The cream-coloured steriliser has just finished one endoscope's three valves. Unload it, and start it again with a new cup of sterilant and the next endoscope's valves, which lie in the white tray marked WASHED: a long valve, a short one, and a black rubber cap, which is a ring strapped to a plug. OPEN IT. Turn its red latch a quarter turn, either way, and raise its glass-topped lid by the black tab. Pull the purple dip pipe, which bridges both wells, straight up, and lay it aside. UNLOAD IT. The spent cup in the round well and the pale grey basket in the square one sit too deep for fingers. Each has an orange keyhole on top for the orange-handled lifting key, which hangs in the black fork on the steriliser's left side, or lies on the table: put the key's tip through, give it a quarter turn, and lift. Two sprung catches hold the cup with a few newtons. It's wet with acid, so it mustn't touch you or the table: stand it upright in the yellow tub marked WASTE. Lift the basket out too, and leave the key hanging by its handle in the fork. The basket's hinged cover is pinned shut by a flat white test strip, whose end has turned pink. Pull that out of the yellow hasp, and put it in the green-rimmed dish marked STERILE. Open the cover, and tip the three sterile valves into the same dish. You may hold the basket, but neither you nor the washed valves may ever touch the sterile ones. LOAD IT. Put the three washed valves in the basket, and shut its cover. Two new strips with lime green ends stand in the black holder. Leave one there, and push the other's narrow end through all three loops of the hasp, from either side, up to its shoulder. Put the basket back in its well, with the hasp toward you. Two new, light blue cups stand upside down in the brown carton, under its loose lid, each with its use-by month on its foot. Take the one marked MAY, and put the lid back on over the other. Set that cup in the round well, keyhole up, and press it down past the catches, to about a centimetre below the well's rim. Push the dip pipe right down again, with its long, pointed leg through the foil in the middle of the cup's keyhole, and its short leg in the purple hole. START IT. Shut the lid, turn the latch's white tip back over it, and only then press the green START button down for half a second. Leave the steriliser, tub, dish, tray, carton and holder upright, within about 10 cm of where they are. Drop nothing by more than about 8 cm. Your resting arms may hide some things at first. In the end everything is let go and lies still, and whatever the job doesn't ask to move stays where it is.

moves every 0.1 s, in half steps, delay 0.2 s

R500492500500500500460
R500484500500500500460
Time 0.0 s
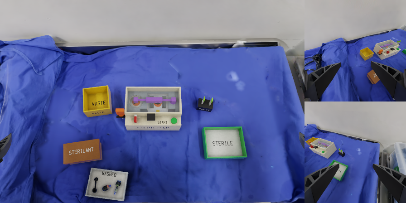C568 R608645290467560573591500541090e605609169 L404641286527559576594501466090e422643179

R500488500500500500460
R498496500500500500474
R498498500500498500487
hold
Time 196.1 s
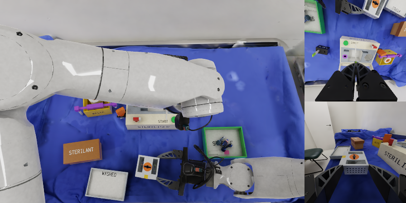C568 R506699270405528514515500599060e619620257 L511661310483596520403487479002e451566285

L488452453480486494499e474462475
L494460459485490492499e478470478
L497468470488494495499e481478484
L500480482494496497499e491488491
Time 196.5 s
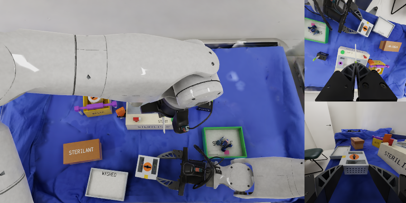C568 R506699270405528514515500599060e619620257 L509652300486599504405488471002e447559281

L501492494e494496495
hold
hold
hold
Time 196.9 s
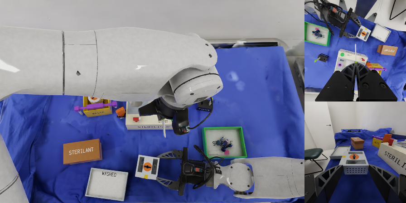C568 R506699270405528514515500599060e619620257 L509650298487599501406488469002e444557279

hold
L496504502498498498499e492502499
L481516508496494496499e478506498
L460536516493488491499e460510496
L438554520489480489499e442516492
L420570518485474485499e427524489
L409584507482468480499e415530482
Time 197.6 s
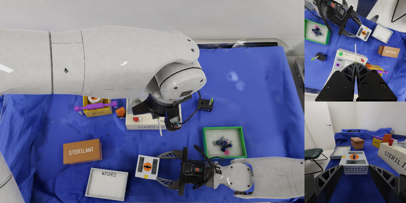C568 R506699270405528514515500599060e619620257 L502656301493600497408492462002e437559278

L401594488478462478499e408536473
L403598469476458474499e405542465
L409600447475452469499e404546455
L421598428473448467499e407550447
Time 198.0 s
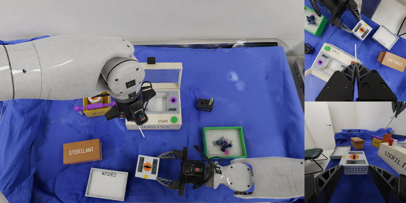C568 R506699270405528514515500599060e619620257 L484674300513598484419501441002e420566273

L436590413473448465499e413554439
L455578405475446465499e422554434
L471564405475446467499e432550431
L487550408477448470499e444548434
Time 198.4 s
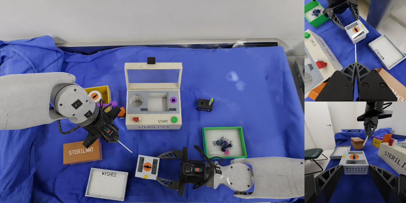C568 R506699270405528514515500599060e619620257 L471692285544587479447506415002e403576262

L496538419480454474499e456542437
L503526432484462480499e467534447
L505518450487470485499e478524460
L505508470493482489499e486514475
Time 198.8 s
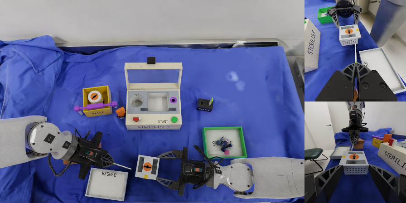C568 R506699270405528514515500599060e619620257 L470700269565574486478501402002e394584251

L501504486496492498499e495506489
L500502496
hold
hold
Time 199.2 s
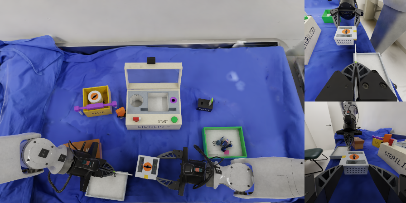C568 R506699270405528514515500599060e619620257 L471701265569571489486498401002e391586247

hold
L504500500
L508500499502500498499
L512500497
L512500497
L510500497
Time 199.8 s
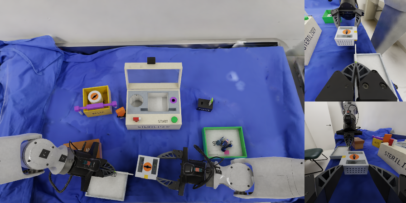C568 R506699270405528514515500599060e619620257 L472701265570571490486499401002e391586247

L508500497
L506500499
L506500499
L508500499
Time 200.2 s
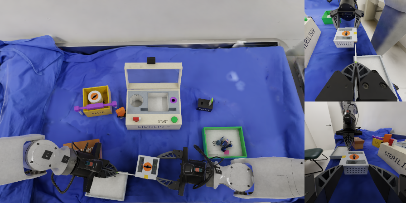C568 R506699270405528514515500599060e619620257 L473701265570571490486499401002e392587248

L508500499
L506500499
L506500499
L506500499
